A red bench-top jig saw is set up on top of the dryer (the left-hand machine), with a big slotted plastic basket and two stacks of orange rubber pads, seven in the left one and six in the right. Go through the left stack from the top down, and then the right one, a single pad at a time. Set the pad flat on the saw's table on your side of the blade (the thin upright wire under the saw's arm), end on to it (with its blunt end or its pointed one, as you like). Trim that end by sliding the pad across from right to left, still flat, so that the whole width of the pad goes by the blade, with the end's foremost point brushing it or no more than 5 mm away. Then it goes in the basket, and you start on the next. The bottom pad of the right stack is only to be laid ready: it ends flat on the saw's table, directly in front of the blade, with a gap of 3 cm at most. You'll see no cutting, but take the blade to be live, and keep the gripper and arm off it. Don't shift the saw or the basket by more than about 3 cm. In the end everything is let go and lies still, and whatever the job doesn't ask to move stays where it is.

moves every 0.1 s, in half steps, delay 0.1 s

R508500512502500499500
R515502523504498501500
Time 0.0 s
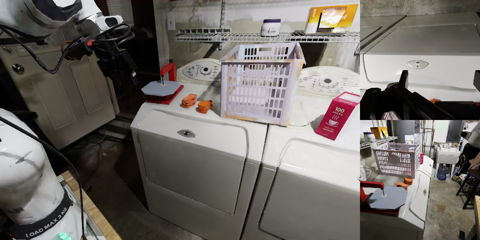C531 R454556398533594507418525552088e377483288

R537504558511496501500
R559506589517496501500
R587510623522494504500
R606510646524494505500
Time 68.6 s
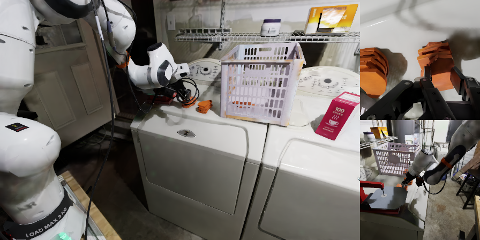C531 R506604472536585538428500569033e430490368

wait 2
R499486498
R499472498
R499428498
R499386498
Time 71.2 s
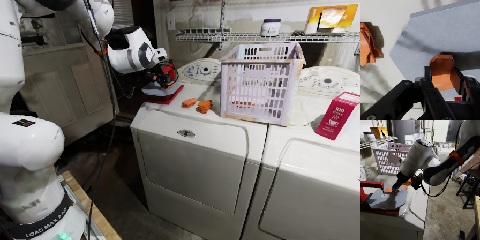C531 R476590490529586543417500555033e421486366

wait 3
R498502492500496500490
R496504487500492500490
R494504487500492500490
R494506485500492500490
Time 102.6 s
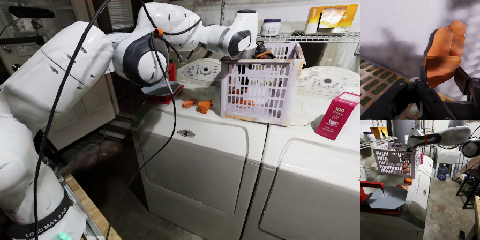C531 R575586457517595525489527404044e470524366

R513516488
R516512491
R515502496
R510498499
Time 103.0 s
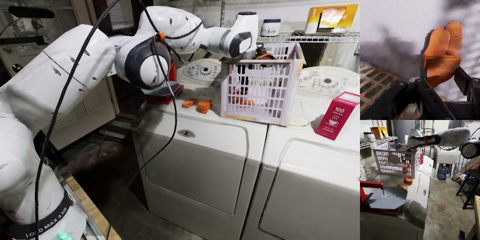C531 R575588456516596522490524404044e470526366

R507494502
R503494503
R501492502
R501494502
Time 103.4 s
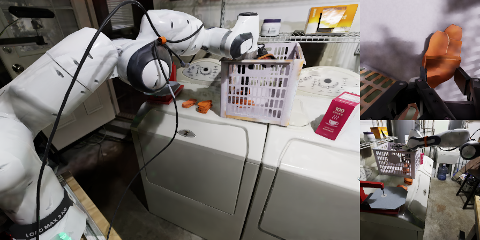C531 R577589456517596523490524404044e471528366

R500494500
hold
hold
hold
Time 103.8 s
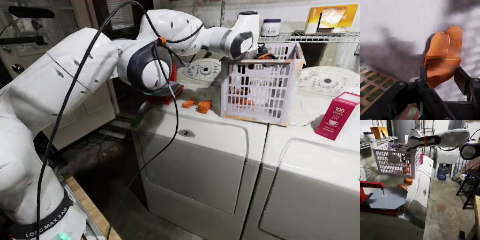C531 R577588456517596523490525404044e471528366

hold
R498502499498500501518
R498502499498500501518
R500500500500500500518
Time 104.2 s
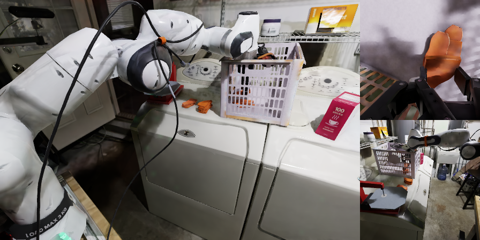C531 R577588456517596522490524404047e471528366

R501500502500500500512
hold
hold
hold
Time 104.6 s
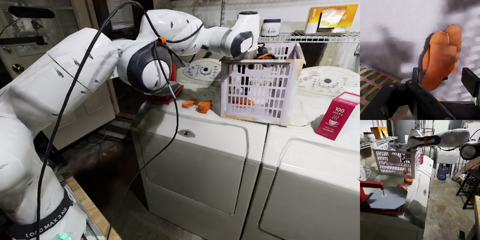C531 R577588456517596522490524404062e471528366

hold
hold
hold
hold
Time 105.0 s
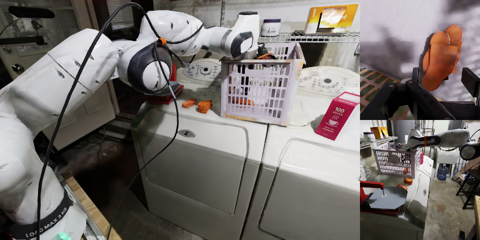C531 R577588456517596522490524404062e471528366

hold
R498476509503506495500
R496454522504510493500
R492418529510518491500
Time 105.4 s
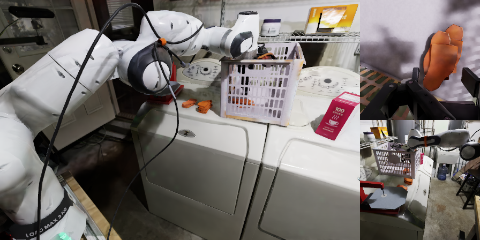C531 R577588456517596523489525404062e471528367

R490388532514524490500
R488362522517532493500
R485350513520536496500
R478344502521542500500
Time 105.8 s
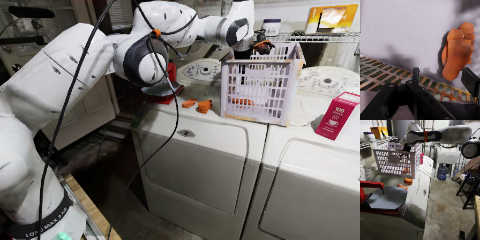C531 R575572463524593527479532408062e468524368

R470346496520544505500
R458356491520548511500
R446366486519548515500
R434386488518552520500
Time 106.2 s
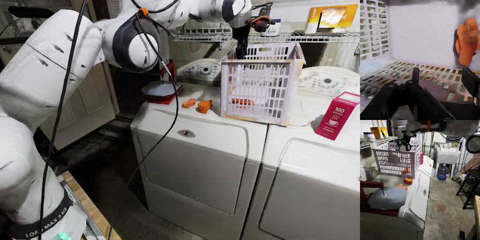C531 R573549465530590532460542419062e464515367

R426400490517554524500
R413430496516556529500
R407454502515558531500
R398490506516562533500
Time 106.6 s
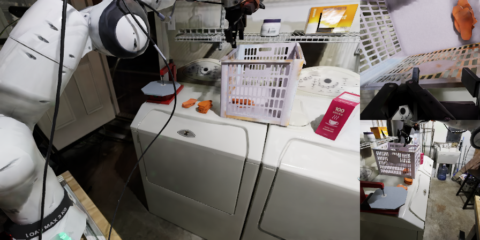C531 R563533466530590532436544437062e459508366

R390514509516564535500
R384546510519566536500
R384566510523568535500
R385592506524572535500
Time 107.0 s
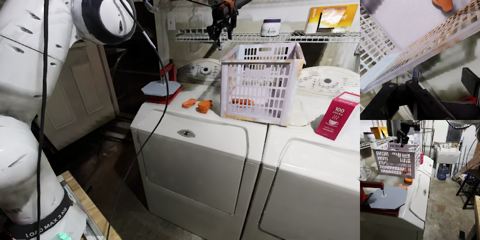C531 R549534472526592531414536465062e452500366

R385612500526572534500
R388630493530572531500
R390642488531572529500
R398650479531570527500
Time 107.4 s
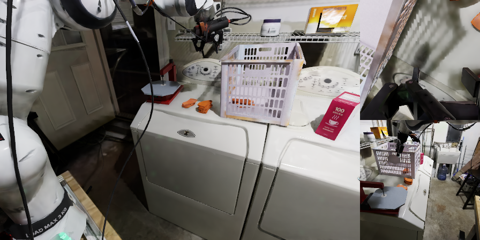C531 R534550479523591534403524501062e443493365

R404654476530568525500
R415650472529562521500
R425646471528558517500
R437634470525550514500
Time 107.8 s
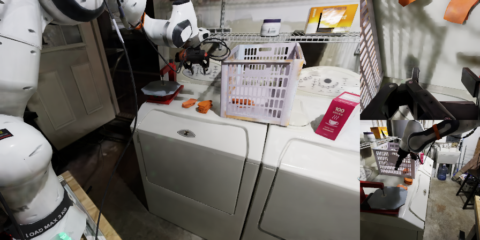C531 R522574482525589538407511535062e438491365

R450624471522544510500e486500508
R469606473516534506500e495508512
R485592475513524502500
R494568479508516500500
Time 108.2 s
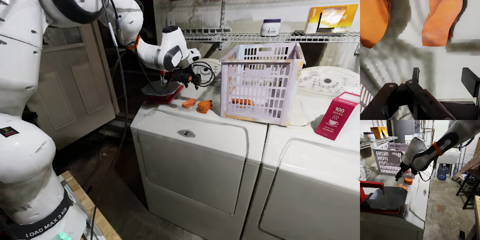C531 R514593482528587541416502554062e436492368

R498550480506508500500
R499526482504504499500
R501510481
R501502481
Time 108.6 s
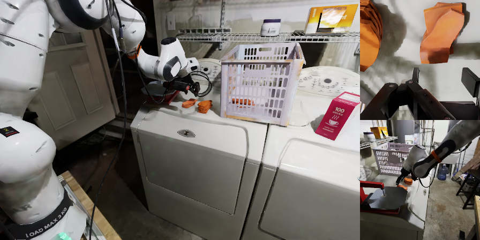C531 R513601481529586541418500557062e437495371

R501498481
R501500481
R501500481
R498500480
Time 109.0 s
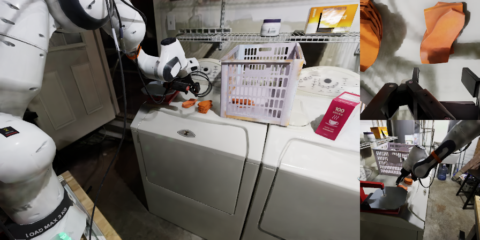C531 R514601481530586542418500557062e437495371

R497498482
R496494487
R495492491
R495492495
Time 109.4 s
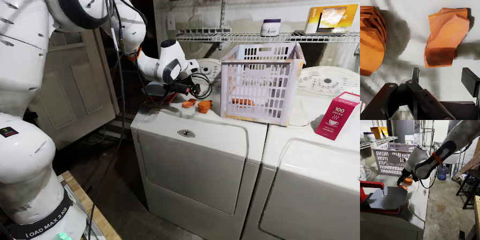C531 R514602480530585542418500558062e437495370

R498496499
hold
hold
R502504501
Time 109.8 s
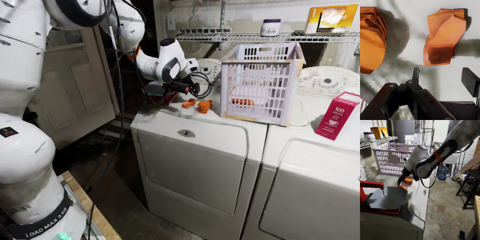C531 R513600479530585543418500558062e437494369

R502504501
R502504501
R502504501
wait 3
R502518501
R502532501
R502546501
R503552503
R504538507
R505522509
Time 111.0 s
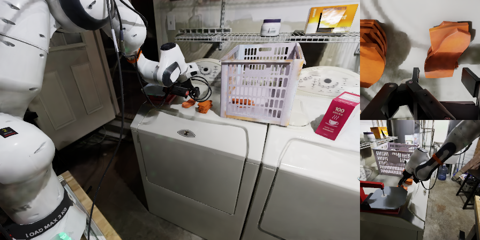C531 R513606478529586541418500558062e438495370

R507508510
R507498510
R507496510
R505498509
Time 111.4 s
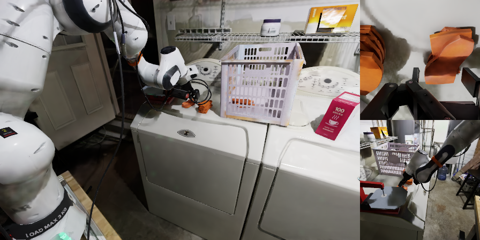C531 R513608478530586542418500558062e438497372

R504500507
R502502506
R501502504
R501502502
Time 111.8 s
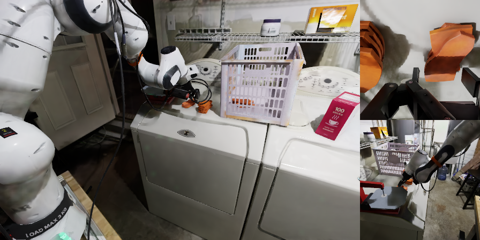C531 R514608479530585542418500558062e439497372

hold
hold
hold
hold
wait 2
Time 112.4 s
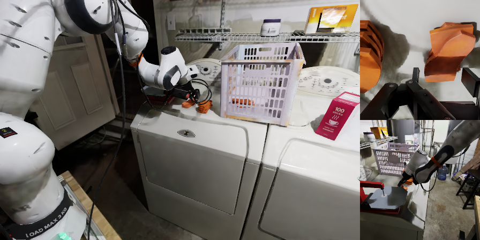C531 R514608479530585542418500558062e439497372

hold
hold
R499500498500500500494
R499500498500500500494
hold
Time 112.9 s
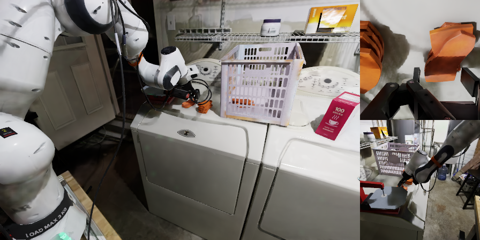C531 R514608479530585542419500558058e439497372

hold
hold
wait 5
R498500499500500500460
R498500499500500500460
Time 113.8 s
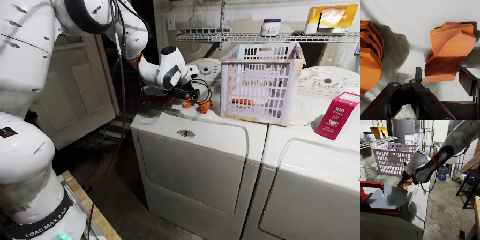C531 R514608479530585543419500558054e439497372

R498500499500500500460
R498500499500500500460
R498500499500500500460
R498500499500500500460
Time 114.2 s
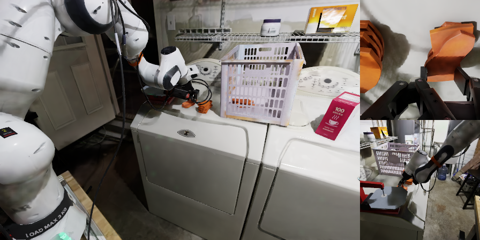C531 R514608479530585543419500558043e439497372

R498500499500500500460
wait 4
R498488499
R499476498
R499440498
R499404496
R487366499498498501490
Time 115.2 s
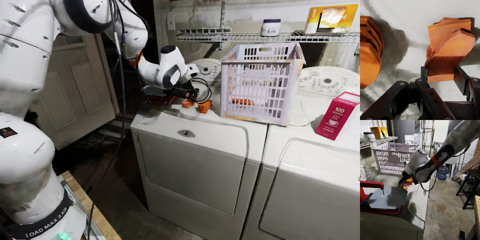C531 R514607480530585543418500558043e438497372

R474342503496494501490
R430374524494482502490
R392416545494470502490
R366464563494460500490
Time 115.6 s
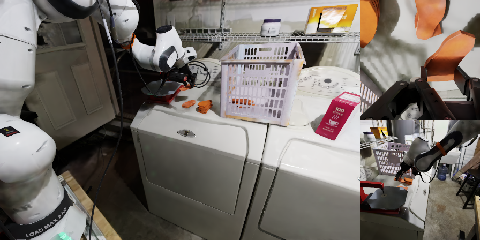C531 R510588483529584546417499555043e434489366

R354498571494456500490
R374526563494462500490
R398542552494470500490
R443548533494482500490
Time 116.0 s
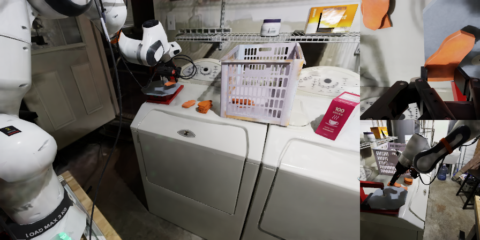C531 R486584494518584550406499535043e430487365

R475550522496490499490
R500534515
R512516513
R514504513
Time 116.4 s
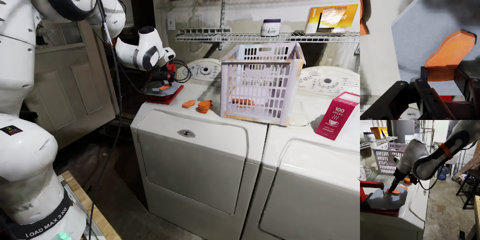C531 R479591496515586549404500529043e429489368

R514496513
R514496513
R514496513
R513496511
R513500509
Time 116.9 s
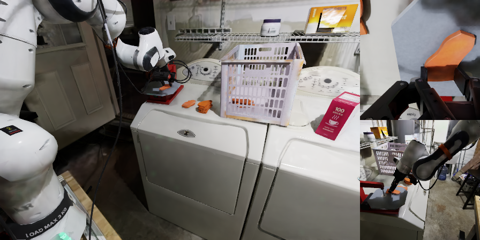C531 R479591497515586549404500529043e429490368

R510502505
R505504503
hold
hold
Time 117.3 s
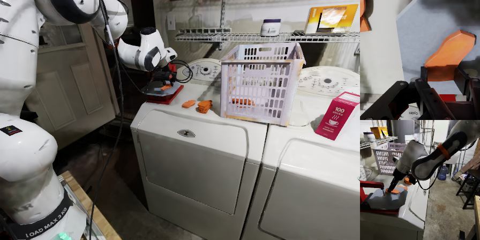C531 R481591498516585550404500529043e430491369

R496498499
R498498499
hold
hold
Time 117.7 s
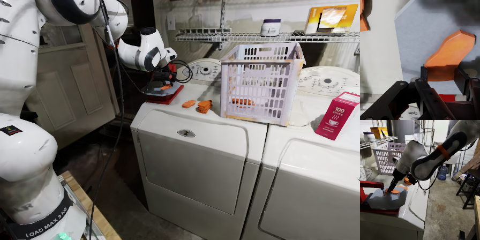C531 R481591498515585550404500529043e430491369

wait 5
R495500491
R492500488
R492500488
R492500488
R492502488
R490502486
R490500488
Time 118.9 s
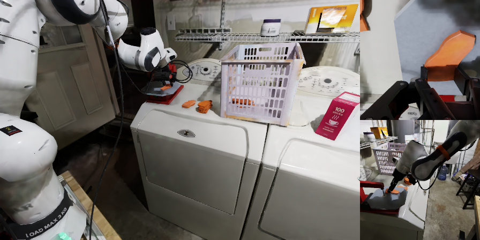C531 R480591498515585550404500529043e430491369

R491498490
R491498492
R492498494
R493498496
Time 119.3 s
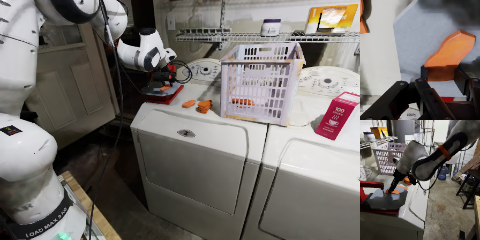C531 R480592497515586549404500529043e430490369

R493498496502500501490
R493498496
R493498498
R496500499
hold
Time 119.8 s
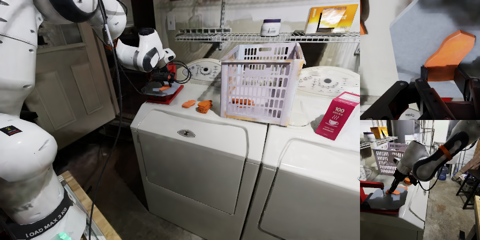C531 R478592497515586550404500528043e430490368

R499500502
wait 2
R497500505
R491502507500500500490
R484504509500498500490
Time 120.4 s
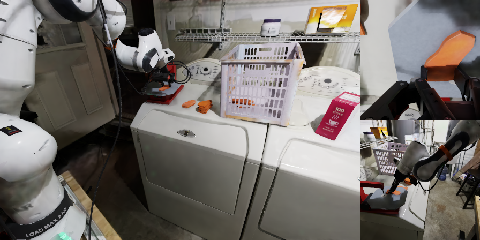C531 R478592496515585550404500528042e429490368

R476504511
R472504512500496500490
R470504513
R472504510
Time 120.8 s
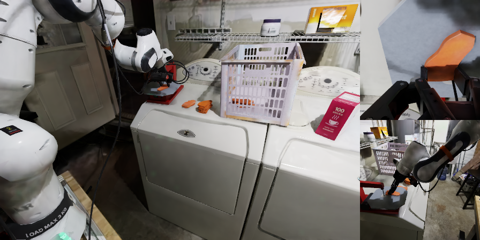C531 R475592498514585550404500527042e429490368

R472504510500496500490
R474504510
R474506510
R472506510499496498490
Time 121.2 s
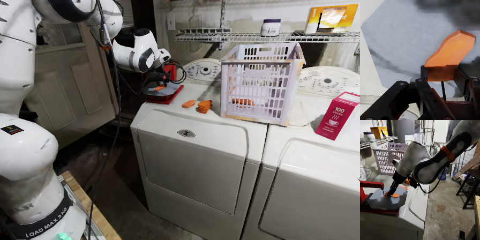C531 R471592499513585551403499525042e428490369

R470506511
R470506511498496499490
R472506510
R474506510498496499490
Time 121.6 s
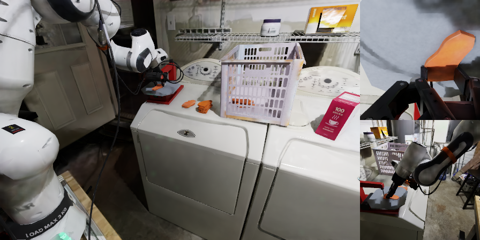C531 R467592500512585551403499524042e427490369

R475506507
R475506507498496499490
R479506506
R485506506
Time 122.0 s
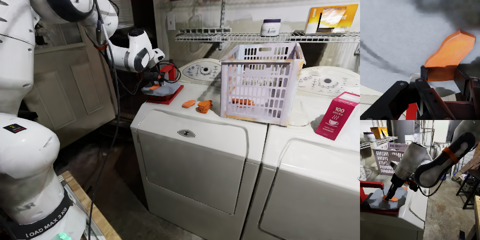C531 R463592501511585552402499522042e426490369

R488494495
R490484486
R496466466497498497490
R504448449495496497490
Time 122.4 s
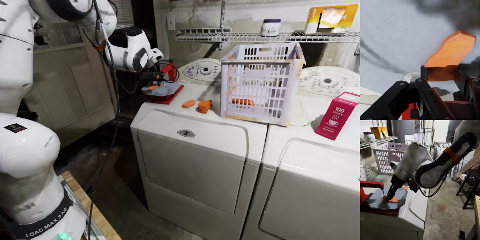C531 R461591501510585552402499521042e425489368

R523430429493492496490
R543416411490486493490
R568400402487480491490
R582390400485476490490
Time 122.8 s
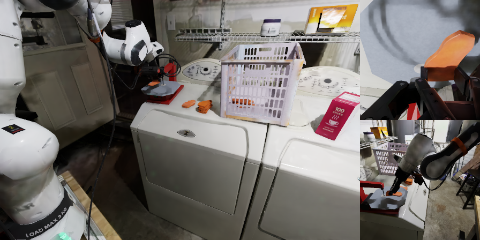C531 R465581494511585551402502519042e424483360

R595380404484470488490
R604374412484466486490
R615372423484462486490
R623370436485458484490
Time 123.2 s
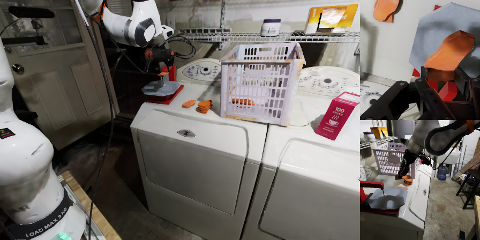C531 R480564479512588546401510507042e424477348

R635374447484454482490
R644378457484452482490
R654386464484450480490
R663392472484448480490
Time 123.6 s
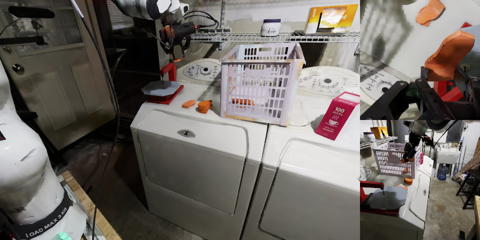C531 R500545467513590541403521486042e425475343

R670408485485446477490
R677420493485446475490
R678442505484444473490
R679456509484444473490
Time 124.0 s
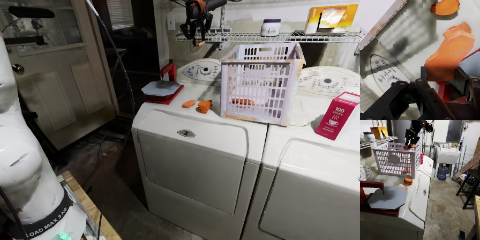C531 R523529459516591538413531462042e433478346

R675480516485444471490
R672498519485446469490
R657528524485446469490
R645550527485448469490
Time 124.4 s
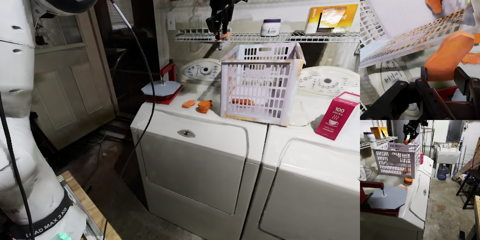C531 R546525457519591536430539440042e446488353

R624582533488448472490
R609606538488450474490
R589634541487450477490
R579650544490452478490
